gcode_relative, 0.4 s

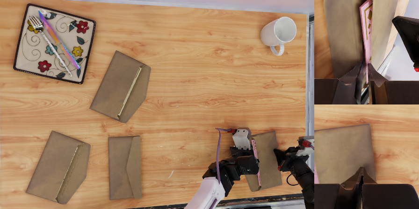R 257 -410 28, 61 3 -79, 5 -100 0, 0. L 211 -324 14, 11 -83 -55, 9 -54 84, 9. Camera 448 204 857, -2 -18 -98, 1 -98 18

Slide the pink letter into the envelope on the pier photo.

T1 G91 G1 X1.5 Y-0.6 Z1.3 A-0.1 B-0.4 C0.0 S0.0
T2 G91 G1 X-1.5 Y11.2 Z36.8 A-0.9 B-0.4 C-0.1 S9.5
